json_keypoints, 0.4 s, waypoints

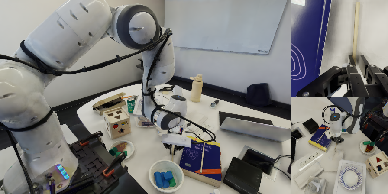R 498 -157 13, -3 1 -100, -53 85 2, 15. Camera -11 -472 650, 63 64 -44, 71 -71 -2
{"arm": {"points": [501.3, -158.3, 133.3, 507.5, -172.4, 13.0, 488.8, -142.5, 13.7]}}

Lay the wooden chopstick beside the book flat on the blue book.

{"arm": {"points": [502.6, -157.5, 131.3, 511.6, -172.1, 11.3, 493.0, -142.4, 11.4]}}
